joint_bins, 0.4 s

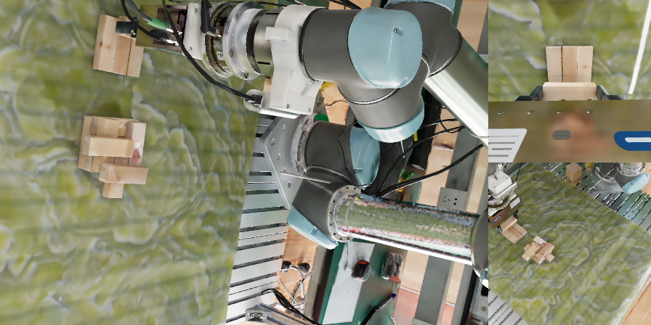R joints -26 -77 98 -111 -89 -114, 548 -139 57, -1 0 -100, 100 -1 -1, 74. Camera 1069 -63 640, -80 10 -59, -59 -17 79

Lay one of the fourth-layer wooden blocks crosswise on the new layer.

128 131 132 121 128 128 144
